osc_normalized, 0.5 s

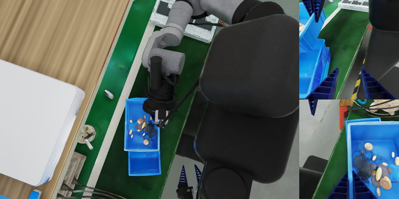R 181 102 206, -24 68 -70, 95 33 -1, 7. L 16 214 201, 36 -79 -49, -92 -39 -5, 44. Camera 204 133 1077, 5 -13 -99, -94 -34 0

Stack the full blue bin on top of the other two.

[-0.049, 0.325, -0.031, 0.002, -0.025, 0.059, 1.00, 0.000, 0.000, 0.000, 0.000, 0.000, 0.000, 0.15]
